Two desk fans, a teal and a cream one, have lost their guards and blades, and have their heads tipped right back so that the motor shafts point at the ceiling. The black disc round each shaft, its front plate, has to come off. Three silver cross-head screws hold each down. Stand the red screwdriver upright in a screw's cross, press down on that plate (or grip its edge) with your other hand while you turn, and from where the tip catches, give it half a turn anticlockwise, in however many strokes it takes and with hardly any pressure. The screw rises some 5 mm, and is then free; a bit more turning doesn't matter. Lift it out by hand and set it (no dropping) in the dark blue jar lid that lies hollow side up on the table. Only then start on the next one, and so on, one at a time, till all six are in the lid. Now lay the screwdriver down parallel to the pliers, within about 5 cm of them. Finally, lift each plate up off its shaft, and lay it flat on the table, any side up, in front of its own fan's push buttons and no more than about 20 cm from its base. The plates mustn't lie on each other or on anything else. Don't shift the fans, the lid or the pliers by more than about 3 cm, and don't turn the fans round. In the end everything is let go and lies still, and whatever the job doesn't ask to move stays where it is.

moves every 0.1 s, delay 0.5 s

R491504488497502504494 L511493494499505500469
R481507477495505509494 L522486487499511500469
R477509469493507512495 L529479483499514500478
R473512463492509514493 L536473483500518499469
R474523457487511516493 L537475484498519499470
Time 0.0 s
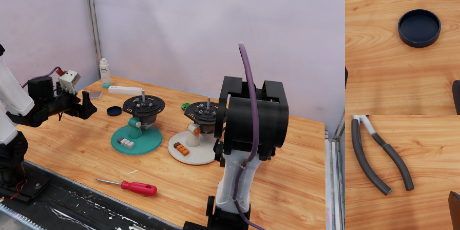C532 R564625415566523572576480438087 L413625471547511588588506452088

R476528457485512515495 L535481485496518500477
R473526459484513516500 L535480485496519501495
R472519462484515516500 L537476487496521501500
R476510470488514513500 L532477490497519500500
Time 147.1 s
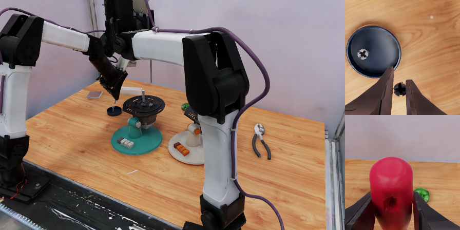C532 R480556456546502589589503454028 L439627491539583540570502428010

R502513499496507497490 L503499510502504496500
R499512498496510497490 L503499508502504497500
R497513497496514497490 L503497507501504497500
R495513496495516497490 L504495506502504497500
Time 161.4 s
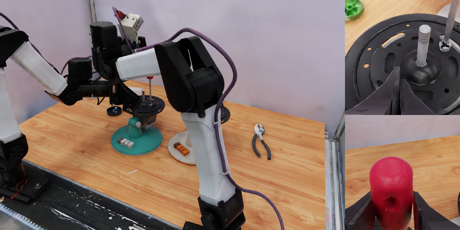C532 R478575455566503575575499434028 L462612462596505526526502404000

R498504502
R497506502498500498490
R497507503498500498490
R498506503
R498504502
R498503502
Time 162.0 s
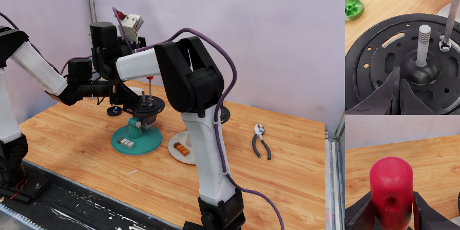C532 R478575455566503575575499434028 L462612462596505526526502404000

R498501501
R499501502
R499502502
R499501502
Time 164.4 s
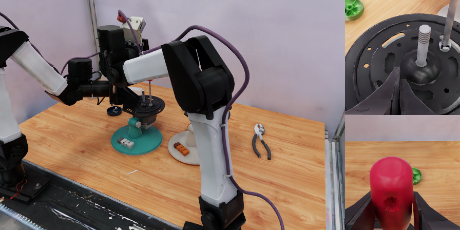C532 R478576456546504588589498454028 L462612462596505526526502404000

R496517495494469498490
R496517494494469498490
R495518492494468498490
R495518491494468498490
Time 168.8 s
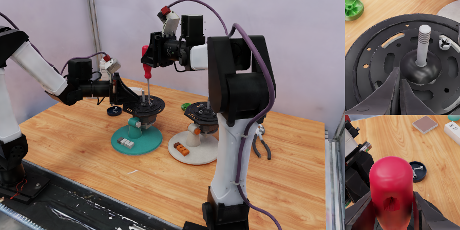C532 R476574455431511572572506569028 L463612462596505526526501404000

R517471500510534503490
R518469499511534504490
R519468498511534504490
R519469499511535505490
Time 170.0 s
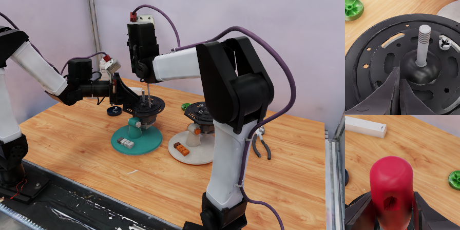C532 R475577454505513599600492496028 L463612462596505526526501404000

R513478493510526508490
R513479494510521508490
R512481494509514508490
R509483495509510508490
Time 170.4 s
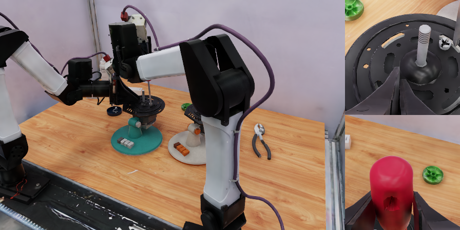C532 R476576456532509594595490469028 L463612462596505526526501404000

R506482495508506507490
R504482496508504507490
R503483496507503507490
R502484496507503506490
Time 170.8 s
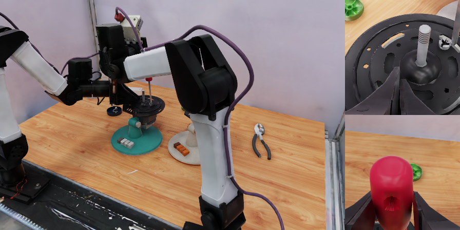C532 R477576455550506587587491451028 L463612462596505526526501404000

R502485496506502506490
R502485496506502506490
R501486497506502505490
R500487497505501505490
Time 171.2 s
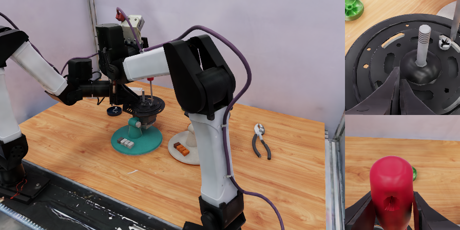C532 R478576455552505585585493448028 L463612462596505526526501404000

R499488498504500504490
R500492498502499502490
R501494498
R502494498
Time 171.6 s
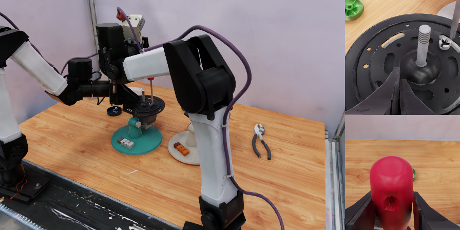C532 R479575455554504584584495446028 L463612462596505526526501404000

R502495498
R502495498
R501497499
hold
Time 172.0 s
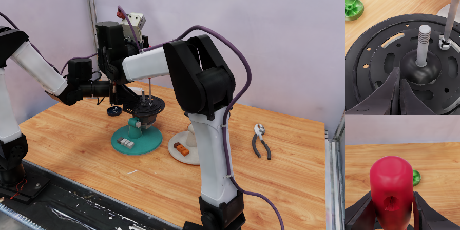C532 R478574455554503584584499446028 L463612462596505526526501404000

R500503500
R499504501
R499504501
R500504501
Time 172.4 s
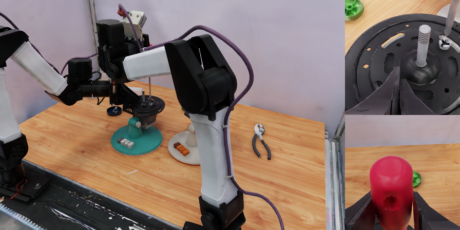C532 R478571454554503584584501446028 L463612462596505526526501404000

R500503501
R500503501
R500503500
R500502500
hold
R500503501
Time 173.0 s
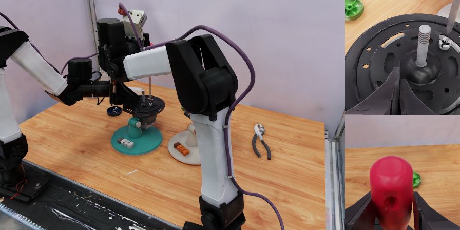C532 R478572454554503584584501446028 L463612462596505526526501404000

R500504501
R500504502
R500505502
R500506502
R499507503499501499490
R499507503
R499507503
R499507503
R499507503
R499507503
R499506503
R499504502
hold
R501498500
R501497500
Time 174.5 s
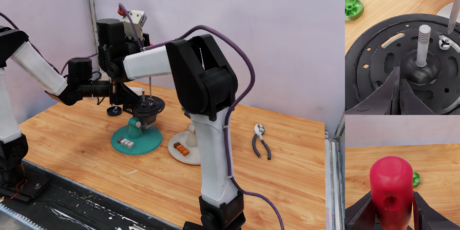C532 R478572454554503584584500446028 L463612462596505526526501404000

R501497500
R500497500
R500497500
R500497499
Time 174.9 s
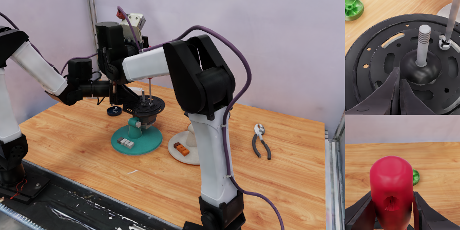C532 R478574455554503584584498446028 L463612462596505526526501404000

R501497500
R501497500
R501497500
R500497499
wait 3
R501500500
hold
R500501500
R500502500
R500503500499500499490
R500504500
R499505501
R499506501
R499506501
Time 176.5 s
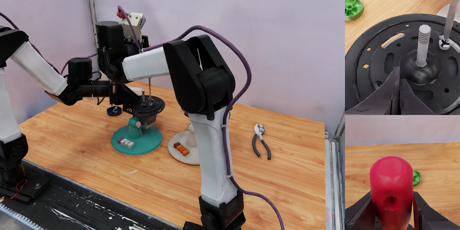C532 R478573455554503584584499446028 L463612462596505526526501404000

R499507501
R498509502498500498490
R498511502497500498490
R498511502497500498490
R498511502497500498490
R498511502497500497490
R498511502497500497490
R498511501497500497490
R499509501498500498490
R500506500
R500506500
R500506500
R500506500
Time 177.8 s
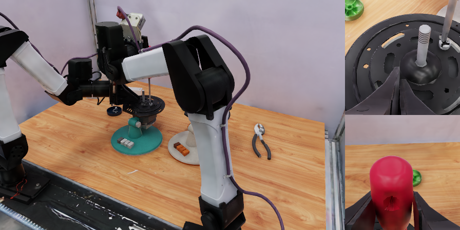C532 R477575455554503584584498446028 L463612462596505526526501404000

R500506500
R500505500
R500505500
R500505500
R500505500
R499505500
R500505500
R500505500
R500505500
R500505500
R500505500
R500505500
R500505500
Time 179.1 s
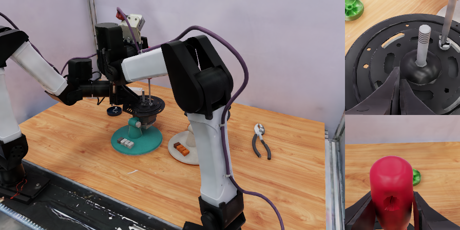C532 R477575455554503584584498446028 L463612462596505526526501404000

R499505500
R499503498498499499490
R498502496498499498490
R499502497498499498490
R499502497
R500503499
R501504501499500499490
R500506501498498499490
R500508501497496498490
R499511500496490498490
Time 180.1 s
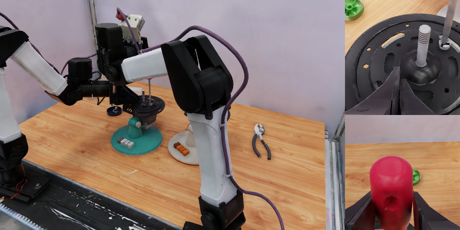C532 R477575455554503584584498446028 L463612462596505526526501404000

R498514500495484497490
R496514500495477498490
R495514501494472498490
R493512501494470498490
R493513500494469498490
R493513500494469497490
R493514499494469497490
R492514498493468497490
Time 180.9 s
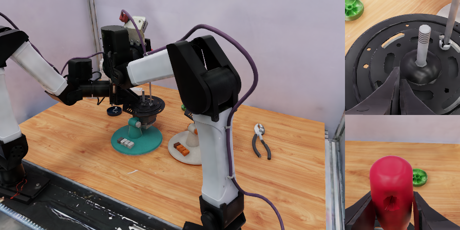C532 R478576455542503591591499458028 L463612462596505526526501404000

R492515497493468497490
R492515495493468498490
R492515493493468498490
R492515492493468498490
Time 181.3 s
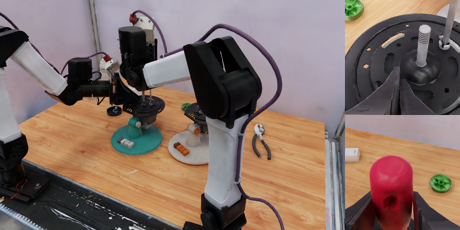C532 R478576456513503599599500487028 L463612462596505526526501404000

R492515491493468497490
R492515490493468497490
R493514488494468497490
R494514488494468498490
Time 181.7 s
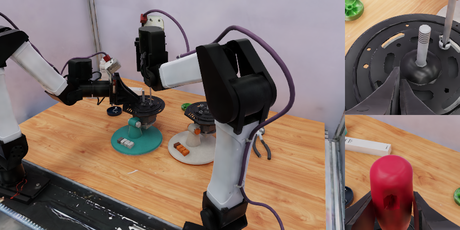C532 R478576457489503599599502511028 L463612462596505526526501404000

R494513488494469498490
R494512490494469498490
R494511491494469498490
R495510491495469498490
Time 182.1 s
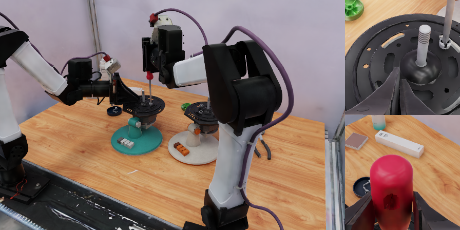C532 R478576457462503592592503538028 L463612462596505526526501404000

R495509490496469498490
R496508490496469498490
R497507490497470498490
R497504490498470499490
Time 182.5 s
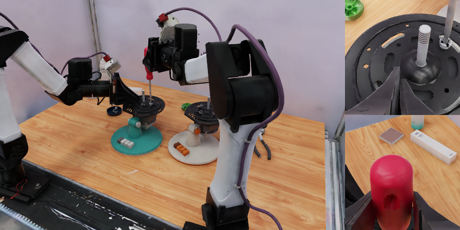C532 R477575457435503576576503565028 L463612462596505526526501404000

R498500489501470499490
R499498490501474499490
R499497490502477499490
R500494491503489499490
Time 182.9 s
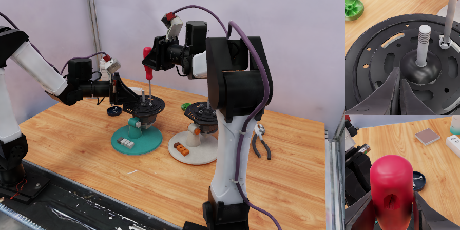C532 R477575457419503558558504581028 L463612462596505526526501404000

R501490493504498499490
R502484494506506499490
R502478495508510500490
R502474494508510500490
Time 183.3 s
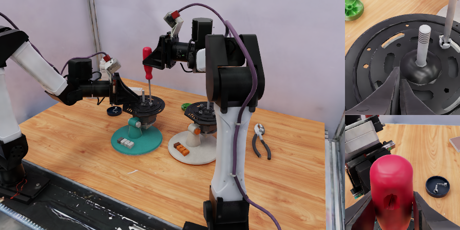C532 R476575456407502537537504593028 L463612462596505526526501404000

R503471496508508500490
R502469497506506500490
R502466496505506499490
R502463496504506499490
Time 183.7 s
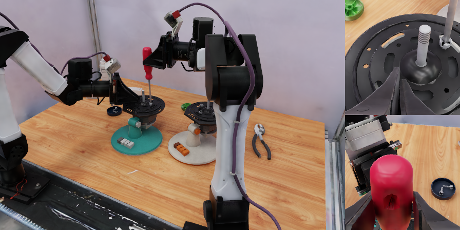C532 R477575456407502537537503593029 L463612462596505526526501404000

R502460496503506499490
R501448495503504500490
R500435493504502500490
R499436491507501500490
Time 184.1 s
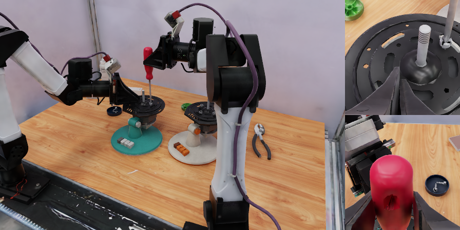C532 R477575456409503542542504591028 L463612462596505526526501404000

R498441489509500501490
R498454488510500501490
R498457488510499501490
R498455489513499501490
